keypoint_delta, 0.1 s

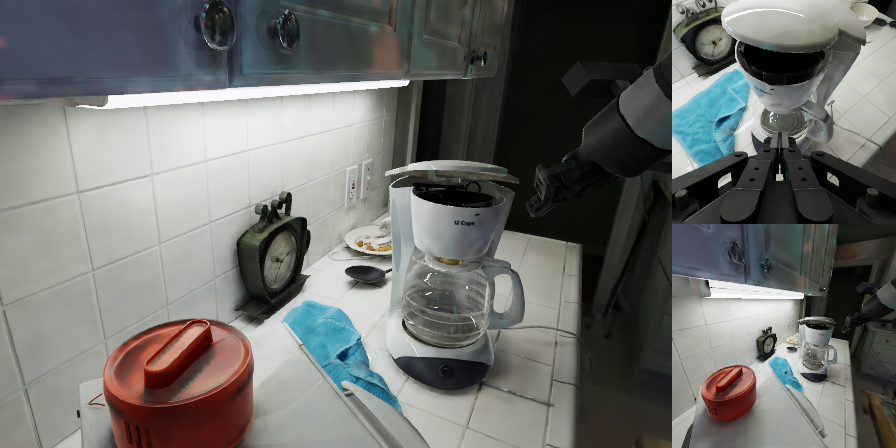R 266 159 532, -26 75 61, 92 1 39, 1. Camera 498, 1 35 94, 100 -3 0

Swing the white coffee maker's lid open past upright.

R499511501487450541479449538
